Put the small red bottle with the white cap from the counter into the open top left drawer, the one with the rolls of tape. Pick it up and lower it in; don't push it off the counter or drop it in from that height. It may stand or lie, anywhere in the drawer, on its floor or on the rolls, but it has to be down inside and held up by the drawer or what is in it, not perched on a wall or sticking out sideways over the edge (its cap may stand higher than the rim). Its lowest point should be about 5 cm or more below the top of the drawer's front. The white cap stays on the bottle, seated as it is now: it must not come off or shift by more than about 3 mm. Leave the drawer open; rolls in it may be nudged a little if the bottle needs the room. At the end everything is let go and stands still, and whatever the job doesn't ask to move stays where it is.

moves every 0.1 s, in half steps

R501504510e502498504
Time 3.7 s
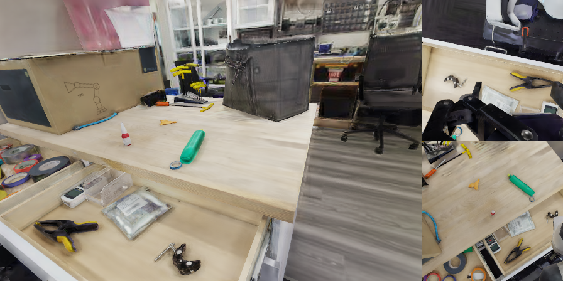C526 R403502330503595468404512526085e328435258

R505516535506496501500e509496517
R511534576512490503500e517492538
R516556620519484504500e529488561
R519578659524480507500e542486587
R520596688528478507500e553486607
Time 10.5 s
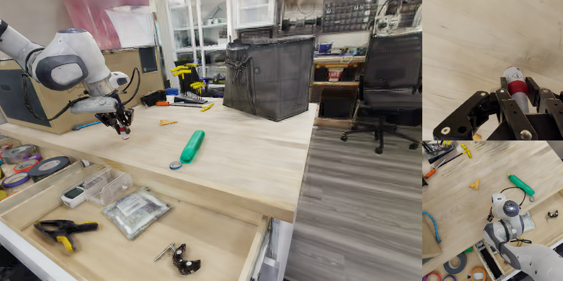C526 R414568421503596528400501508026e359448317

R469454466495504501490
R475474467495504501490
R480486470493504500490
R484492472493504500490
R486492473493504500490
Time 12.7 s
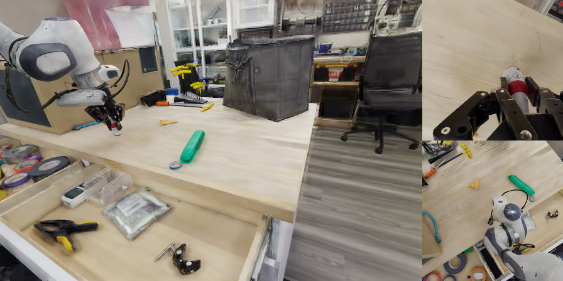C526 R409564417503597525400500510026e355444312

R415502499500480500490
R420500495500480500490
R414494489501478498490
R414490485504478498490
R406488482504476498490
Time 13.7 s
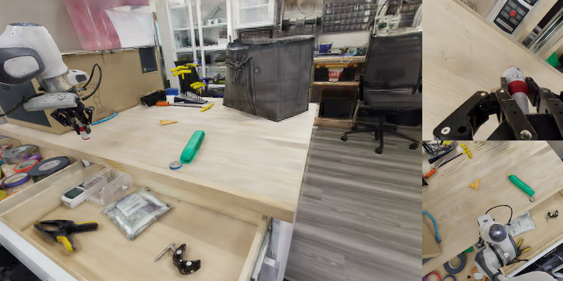C526 R378565417496597523401499487026e347440308

R419490485505480499490
R417490484505478499490
R408490483505476499490
R423490485505480499490
R420490486505480499490
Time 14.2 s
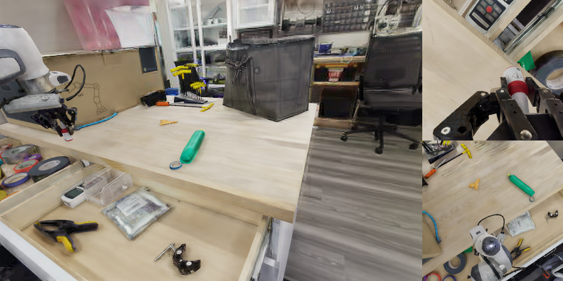C526 R363565416494597523403499476026e343439306

R416490486504478500490
R409492486504476500490
R424492488504480500490
R422500487506480501490
R420508486506480501490
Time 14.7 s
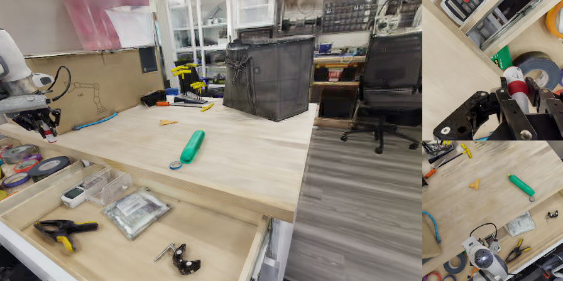C526 R348566415491597522407499464026e340438305

R411514485506478501490
R426512487504480500490
R433528491504480500490
R440544493506478501490
R438560496506476501490
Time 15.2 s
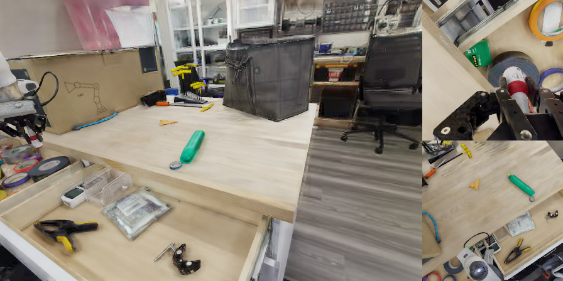C526 R334570413489597521412500453026e338439306

R448558498503482502490
R458570501503488502490
R470578503503492502490
R475590504503494502490
R479578504503494502490
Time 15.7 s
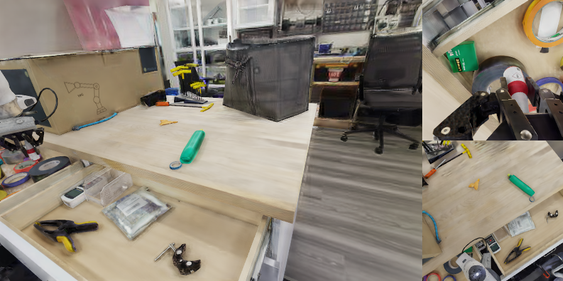C526 R327583412487597520414499448026e339443315

R485582505504494500490
R491586508504496500490
R494592510504496500490
R498578511504496500490
R501576514504496500490
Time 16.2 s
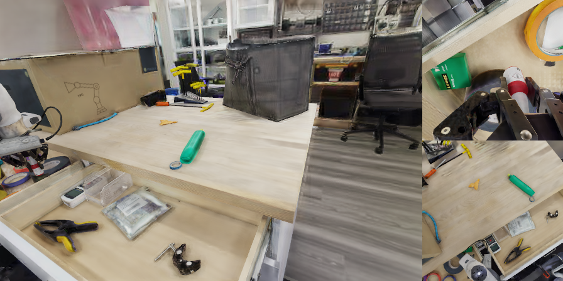C526 R325598410486597520414499448026e341450325

R502566517504496500490
R503560518505496499490
R504552516505496499490
R504546516504496498490
R503538515504496498490
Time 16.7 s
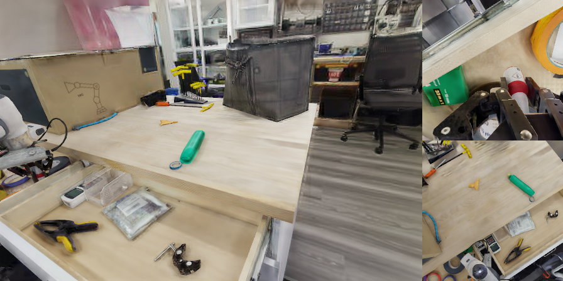C526 R325608411486597520414499449026e342456333

R503530515505494499490
R501524514505494499490
R504522514504496500490
R505522512
R505522512
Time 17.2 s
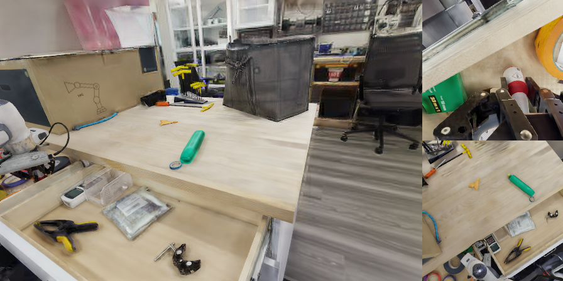C526 R325612411486597520414499448026e343459336

R505518512505496499490
R506512510505496499490
R506506510504496498490
R506504510
R506502510
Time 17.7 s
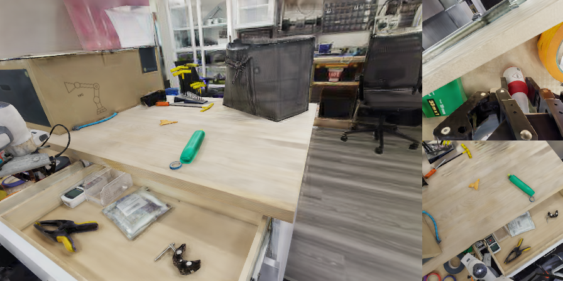C526 R325614411486597521415499448026e343461337

R504502509
R502502508
R501504505
R501502503
hold
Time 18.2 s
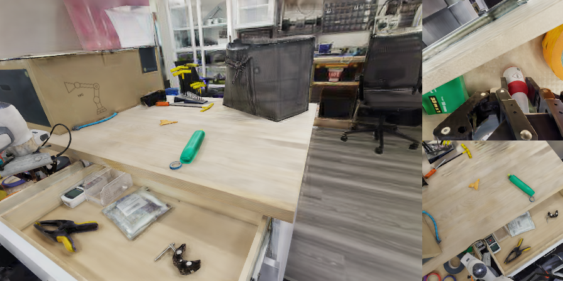C526 R326614412487597522415500447026e343461337

hold
hold
R500500500500500500520
R500500500500500500520
R500498500500500500520
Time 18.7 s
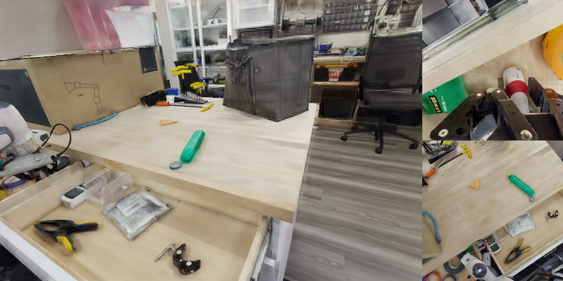C526 R326614412487597522416501446038e343461337

R501498498499500502512
R505466491
R509432484
R516386472
R519348456
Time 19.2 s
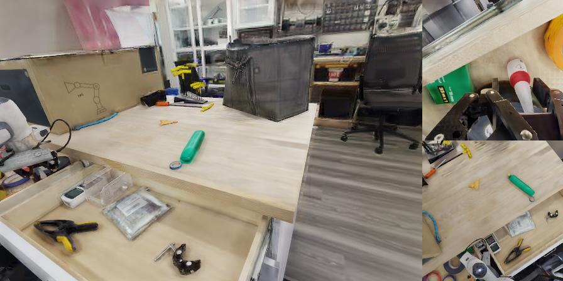C526 R327608414487596523415501447046e343457333

R521330440
R516368440
R517376436
R509422441
R505454452
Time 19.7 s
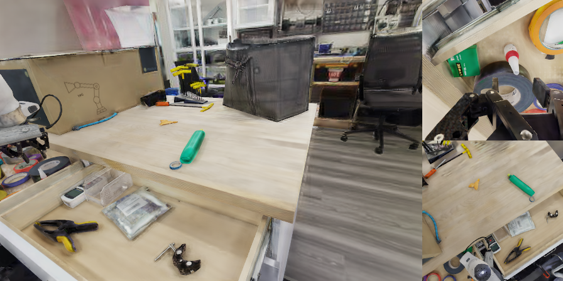C526 R330586410486596524416501447046e342444316

R503476460
R500490465
R499494469
R500492472
R501490478
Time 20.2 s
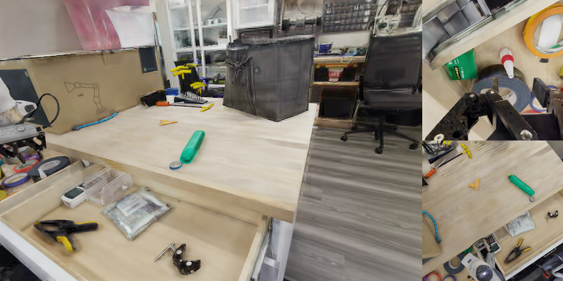C526 R330585407486597522416500446046e341442313

R502490485
R501492491
R499496497
hold
hold
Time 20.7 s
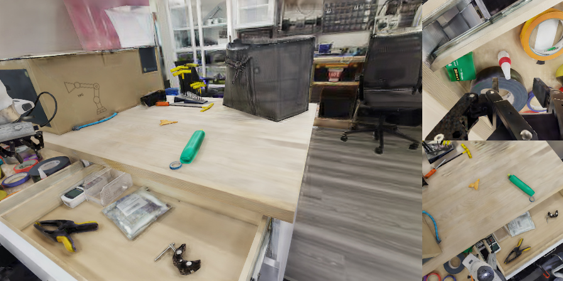C526 R330583405486597521416500446046e340441311

R500504504
R500504504
R500504504
R500504504
R500504504
R500504504
R500504504
R500504504
R500504504
R500502504
R500502504
R500500504
R500500504
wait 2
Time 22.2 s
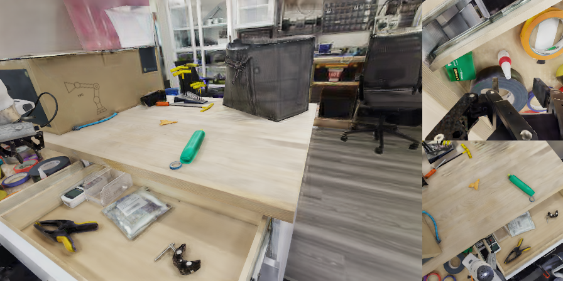C526 R330584406486597521416500446046e341441312

hold
hold
hold
hold
hold
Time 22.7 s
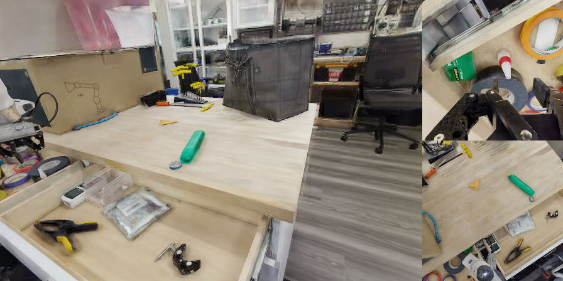C526 R330584406486597521416500446046e341441312

done
